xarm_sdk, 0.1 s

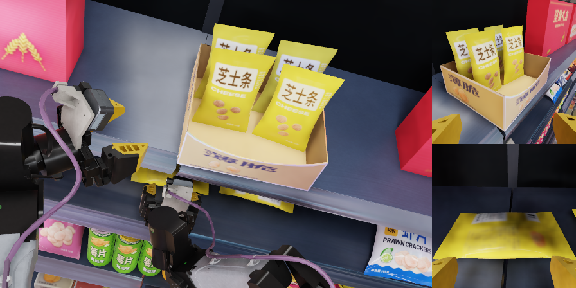R 421 115 82, 97 10 -21, 10 -100 -2, 69. L 282 211 426, 64 -77 -1, -77 -64 1, 68. Camera -174 155 984, 64 -10 -76, 13 -96 24
right.set_servo_cartesian([421.3, 115.3, 82.5, -175.6, -78.0, 1.2])
right.set_gripper_position(629)
left.set_servo_cartesian([281.5, 210.9, 426.3, 114.7, -89.1, 15.3])
left.set_gripper_position(620)

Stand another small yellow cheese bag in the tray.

right.set_servo_cartesian([432.2, 111.6, 67.6, -182.7, -77.1, 7.7])
right.set_gripper_position(631)
left.set_servo_cartesian([281.6, 211.1, 426.3, 114.5, -89.0, 15.4])
left.set_gripper_position(631)
